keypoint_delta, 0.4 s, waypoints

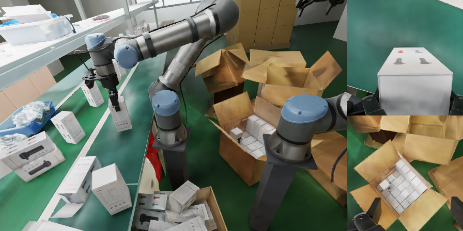R 560 151 809, 13 87 48, 96 2 -28, 87. L -328 413 685, -5 100 0, -30 -1 95, 70. Camera 1326, -8 59 80, 99 13 0

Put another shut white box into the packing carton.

L557498592537500505449499508
